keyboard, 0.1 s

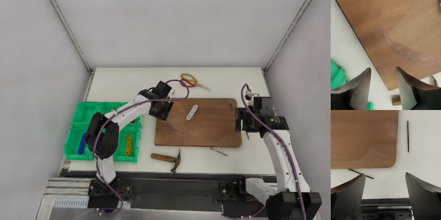R 331 799 393, 3 83 55, 100 0 -4, 70. L -46 879 494, 20 92 33, 90 -4 -42, 43. Camera 975, -3 85 52, 100 3 0

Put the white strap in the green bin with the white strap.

L> d13 f3 w4 i1 e1
